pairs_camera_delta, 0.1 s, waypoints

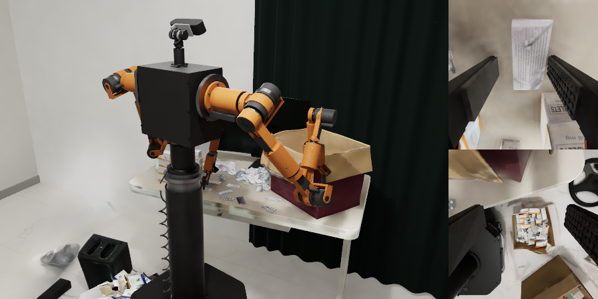R 383 140 1666, 15 84 52, 76 24 -61, 73. L -105 189 2099, -22 90 38, -26 32 -91, 49. Camera 918, 0 -94 -34

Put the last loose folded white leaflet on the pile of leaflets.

L: position x=-5 y=+0 z=+0 rotation rx=-0.2 ry=+0.2 rz=-0.8 grip=+2
